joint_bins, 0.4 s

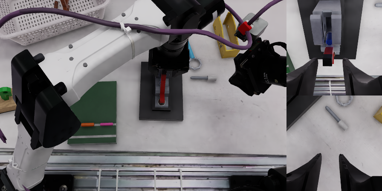R joints 11 61 48 -38 -24 -25, 256 -200 150, 51 49 -71, 70 -71 0, 26. L joints -51 126 124 -80 -11 -49, 277 -33 133, 25 1 -97, -3 -100 -2, 38. Camera -3 17 690, 36 1 -93, 1 -100 -1

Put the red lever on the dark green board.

128 128 128 128 128 128 78 129 127 119 136 129 129 114
